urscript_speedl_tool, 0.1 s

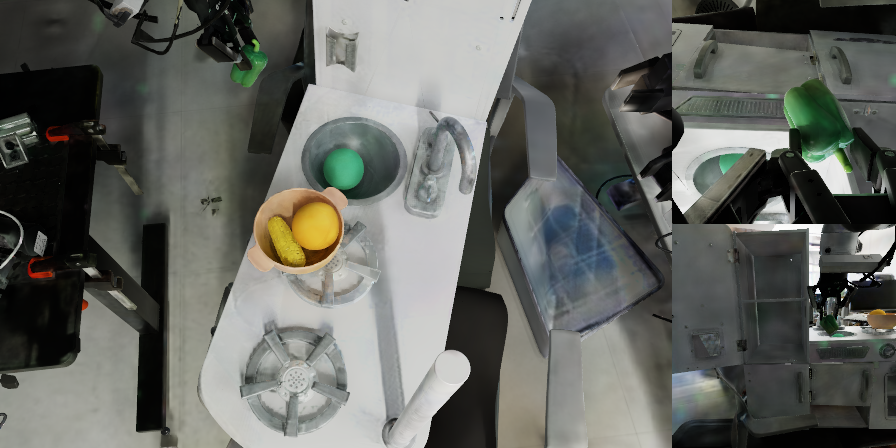R -134 676 641, 33 94 -5, 20 -2 98, 38. Camera 1038, 0 89 46, 100 0 0

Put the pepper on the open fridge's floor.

speedl(in_tool([0.014, 0.127, 0.057, 0.03, -0.15, -0.03]), a=5)
rq_move(255)
